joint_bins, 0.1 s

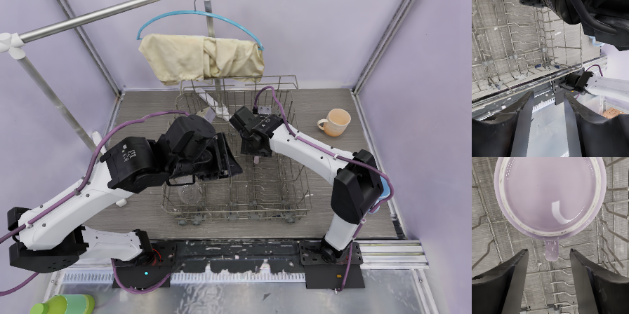R joints 43 102 86 -52 26 46, 326 -72 134, 54 -9 -84, -15 -99 1, 50. L joints -62 74 92 -61 -9 -60, 156 11 327, 49 -56 -67, -13 -80 58, 37. Camera -112 -6 856, 50 1 -87, -1 -100 -1

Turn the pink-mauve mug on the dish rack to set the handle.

127 129 127 130 128 127 144 128 128 128 128 128 128 106
